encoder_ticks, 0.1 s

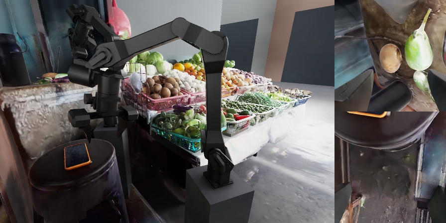R joints 62 95 77 -60 0 40, -191 -21 115, -12 18 -98, 99 -10 -14, 86. L joints 145 64 102 -83 1 110, -47 534 372, -13 70 -70, -19 -72 -67, 49. Camera -388 -464 343, 70 64 -32, 67 -74 -1
2754,3127,2927,1368,2048,2501,86,3703,2773,3210,1101,2062,3303,49

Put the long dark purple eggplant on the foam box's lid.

2754,3127,2927,1368,2048,2501,86,3672,2777,3230,1097,2046,3294,50
